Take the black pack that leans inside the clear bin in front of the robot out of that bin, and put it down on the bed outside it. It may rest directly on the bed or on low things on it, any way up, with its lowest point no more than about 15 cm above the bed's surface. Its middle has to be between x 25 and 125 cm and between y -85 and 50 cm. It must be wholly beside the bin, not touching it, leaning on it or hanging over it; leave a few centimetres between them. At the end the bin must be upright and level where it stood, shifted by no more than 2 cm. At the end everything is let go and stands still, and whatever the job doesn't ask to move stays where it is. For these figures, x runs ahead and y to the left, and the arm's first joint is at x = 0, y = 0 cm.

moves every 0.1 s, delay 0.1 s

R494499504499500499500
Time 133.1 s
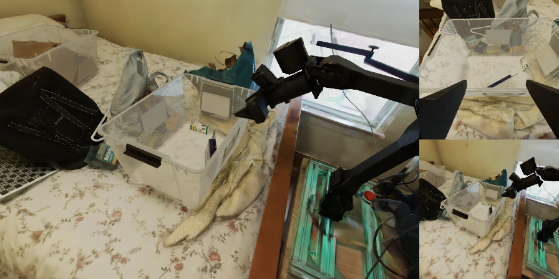C540 R532589394432565533544499590087

R488498509498501498500
R474499521496502497500
R462502530495503495500
R455512537493503493500
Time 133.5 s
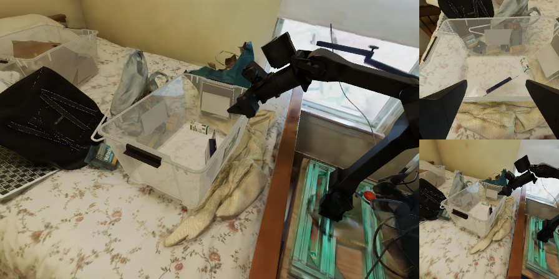C540 R522589401436570531545501589087

R453521541491504491500
R459536540489504489500
R466546536489504487500
R484553523489504483500
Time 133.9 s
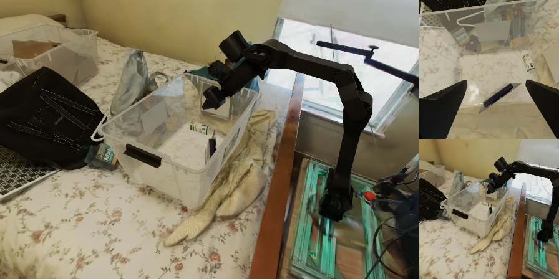C540 R506603416450583524551506586087

R499557511488503480500
R512553499488502478500
R518551494488502477500
R519540493490501480500
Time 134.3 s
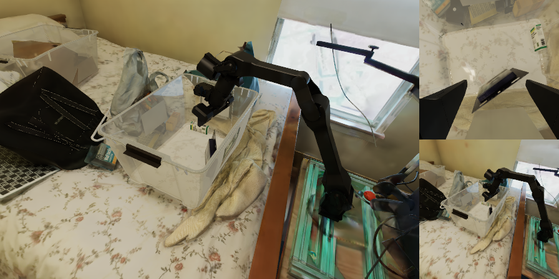C540 R509625417478597510555504583087

R518532493492501483500
R513519495495500489500
R507511497497500493500
R502504499499500497500
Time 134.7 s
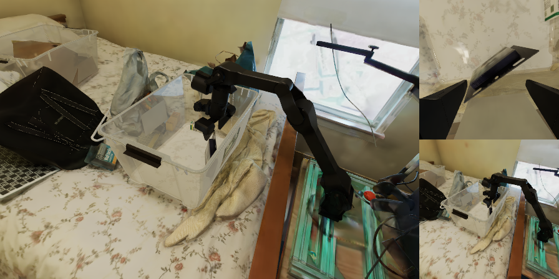C540 R515634415496600502556501583087

hold
hold
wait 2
R500503500499500499500
R501507501
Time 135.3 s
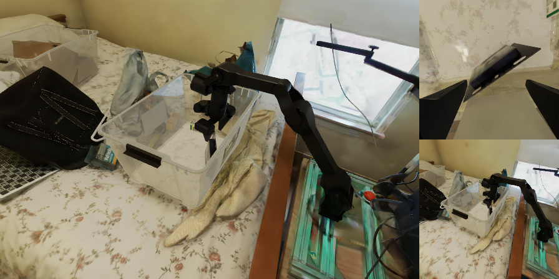C540 R515634415497600501556501583087

R502514500498500496500
R503520500497501494500
R502522499497500494500
R504523499497500493500
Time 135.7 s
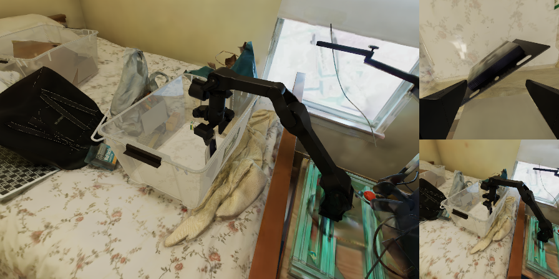C540 R516640414503600498556500583087

R502521500498500495500
R502519500498500496500
R502513500499501497483
R502508500499502498483
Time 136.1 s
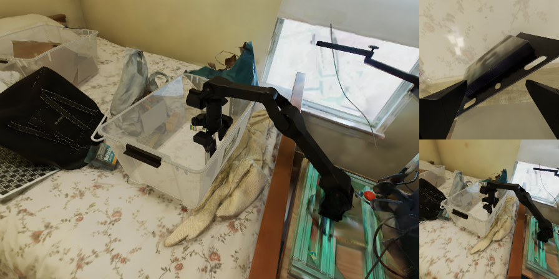C540 R517648414509599495556499583081

R503503501499503499478
R503502500499503499492
R502502500500508498475
R501503500501513498494
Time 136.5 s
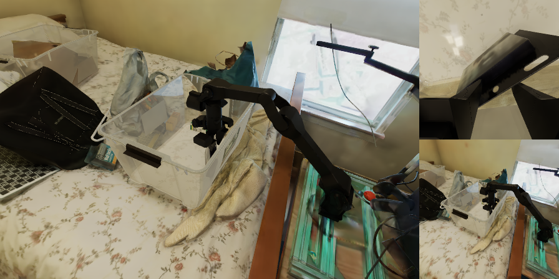C540 R518650415511599494561498579048

R497504500502522500481
R491504499503528502500
R484503500504531505488
R480502499504529506500
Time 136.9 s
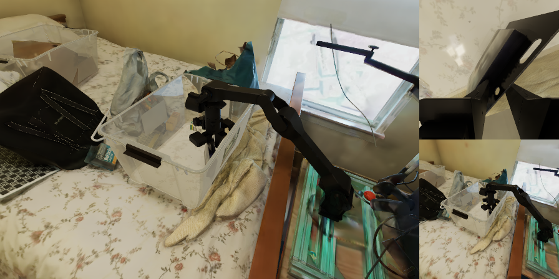C540 R515651414509600496585495553027

R479501499504530507490
R480500499503531507500
R486500500502526505480
R490499500501520504489
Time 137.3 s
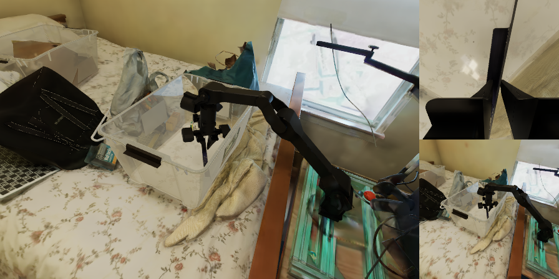C540 R508652414501600499598500519009

R495499500500510502495
R498501500500503501500
hold
hold
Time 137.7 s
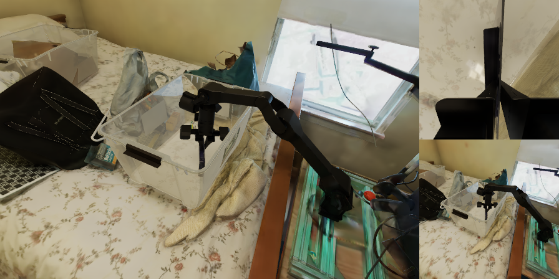C540 R507652414498600500600502506001

hold
hold
R499496500500500502500
R498492501500500503500
R495482502499501507500
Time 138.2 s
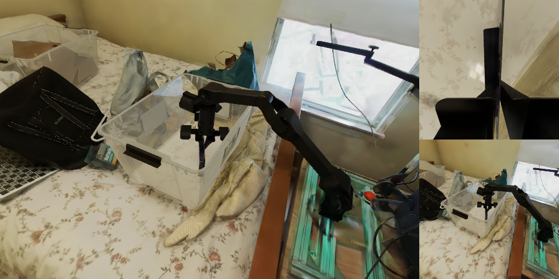C540 R506651414497600500600503506001

R492472503499501511500
R488460505499503516500
R486454506500505518500
R484447505500507520500
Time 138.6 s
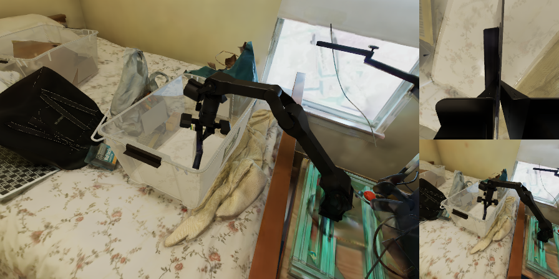C540 R502637416478598500598522502001

R484444505501509521500
R485440502502509521500
R486438499502509520500
R487438493502509519500
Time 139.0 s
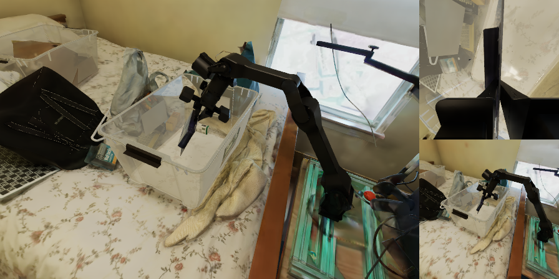C540 R495615418452588506587548490001

R487437488503509519500
R487439477503506517500
R488441469502504516500
R491451467502502513500
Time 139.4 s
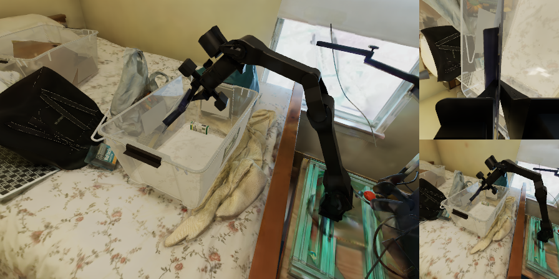C540 R490594411436576514574565485001

R493459467501500511500
R497474477501500507500
R499484484501500504500
R500493493
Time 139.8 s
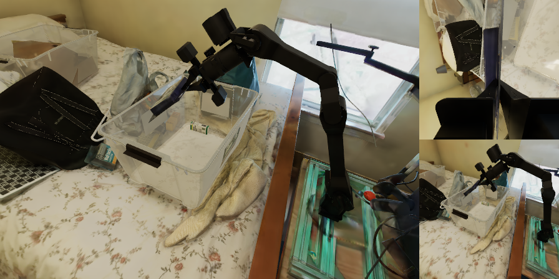C540 R487580400427567515565575486001

R500497498
hold
hold
hold
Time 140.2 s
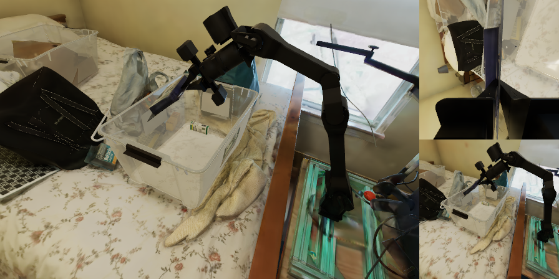C540 R487578399426566516564575486001

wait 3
R498499494500499500500
R495499486500497500500
R490500468500493500500
R486500454500490500500
R485500440500487500500
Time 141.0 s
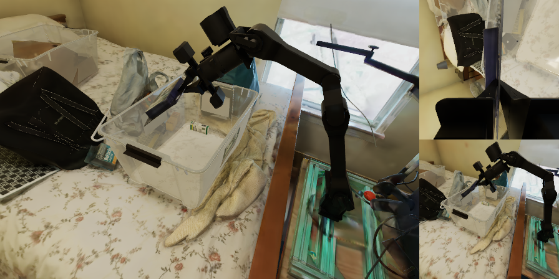C540 R484578391426566511565575490001

R485499433500485501500
R487502430500485501500
R489502430500486501500
R492506430500487500500
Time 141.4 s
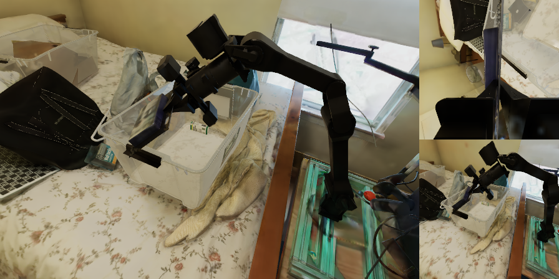C540 R479578359424565494565576505001

R493507429500486500500
R494512429500487500500
R494518430500489500500
R491526434500492500500
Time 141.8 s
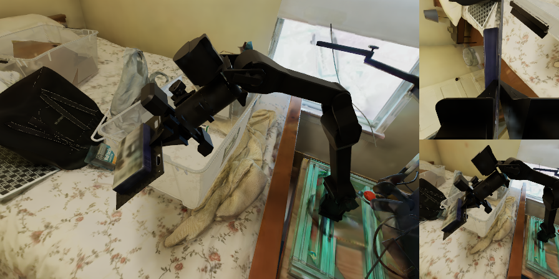C540 R477582334426565482563576515001

R488533438501494500500
R482545452500499500500
R477554462500503501500
R474560481499508501500
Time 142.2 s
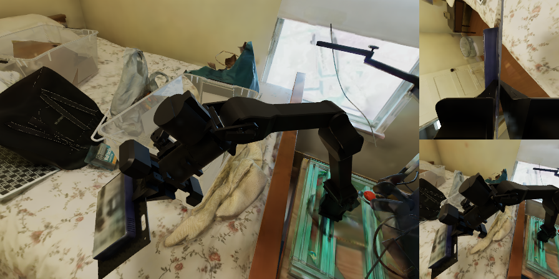C540 R472597311427565478562576519001

R474562494500512502500
R477561506499513502500
R479562513499514502500
R485560513499512502500
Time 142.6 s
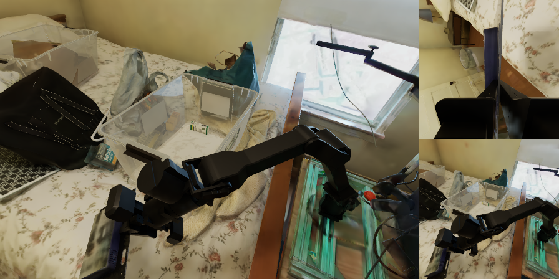C540 R462626310423563491562578508001

R488557513499511503500
R493553511500509502500
R495549510499507502500
R499544506500504501500
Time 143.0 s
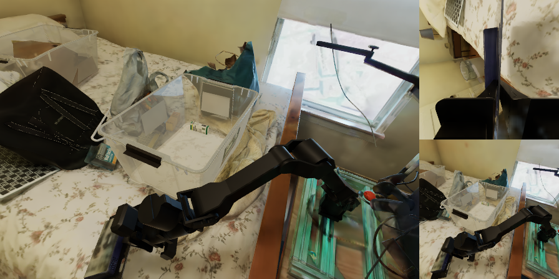C540 R460648315420560502560580500001

R500540505500503501500
R501531503
R501524502
R501514501
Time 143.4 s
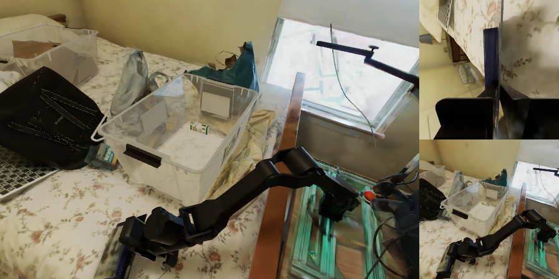C540 R460660316420560504560580499001

R501507500
R500503501
hold
hold
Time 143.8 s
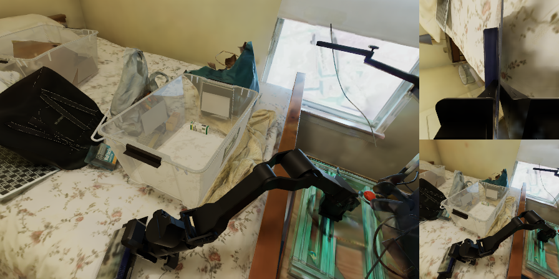C540 R460663317420559504559581498001

hold
R500501500500501500517
R501501499500500500517
R500500501500500500530
R501500500500500500512
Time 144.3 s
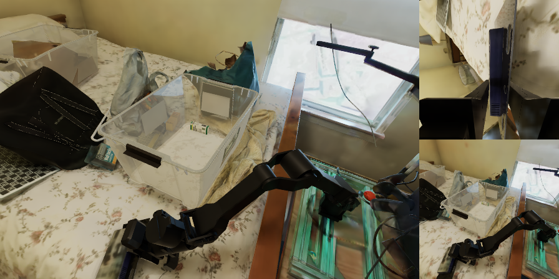C540 R461663317420559504559581498024

R501500499500500500523
R502500501500500500512
R503500499500500500523
R504501500500501500512
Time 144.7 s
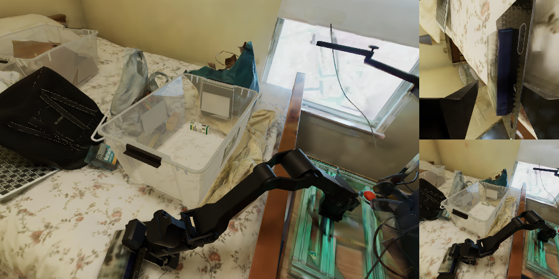C540 R461663317420559504559580498056

R509500499500500500522
R514499499500500500511
R518490497500500500510
R521479494
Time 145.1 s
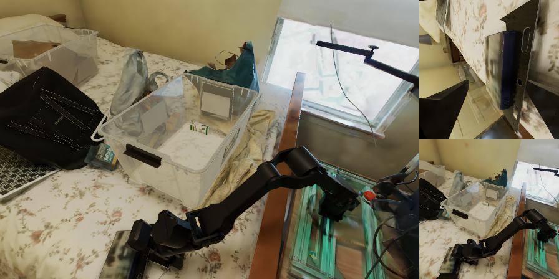C540 R466662316420560504560580499077

R518465491
R514457490
R511458491
R511462492
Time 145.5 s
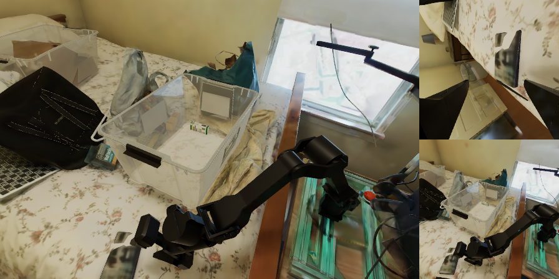C540 R471648313419559504559581499081

R508473496
R506483497
R503492498
R501497500
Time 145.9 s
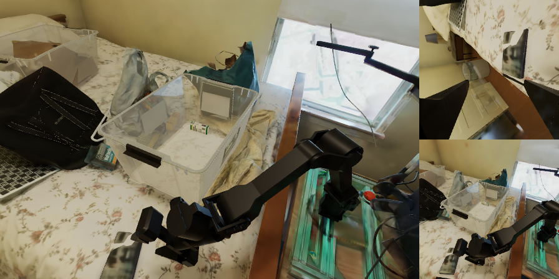C540 R474638311419559504559581499081

hold
hold
hold
hold
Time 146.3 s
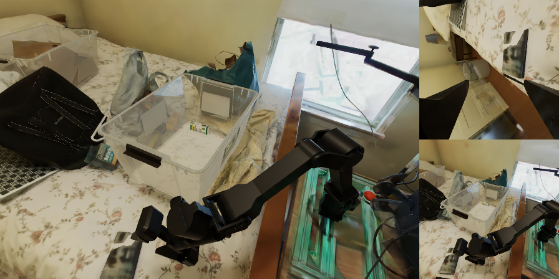C540 R474638311419559504559581499081

hold
hold
hold
hold
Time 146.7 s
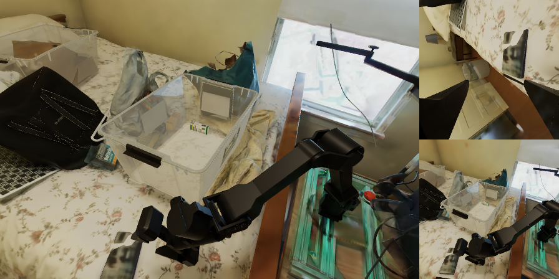C540 R474638311419559504559581499081

hold
hold
hold
hold
